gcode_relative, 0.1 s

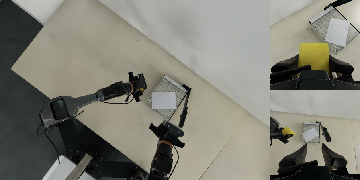R 354 -216 258, 54 4 -84, 8 -100 1, 45. L 438 0 69, 37 -29 -88, -62 -79 0, 57. Camera 366 -17 1040, 4 3 -100, 59 -81 0

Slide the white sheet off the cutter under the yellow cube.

T1 G91 G1 X-0.7 Y12.0 Z-6.2 A-0.2 B0.3 C1.4 S44.9
T2 G91 G1 X1.1 Y13.7 Z0.0 A0.0 B-0.1 C1.3 S45.5
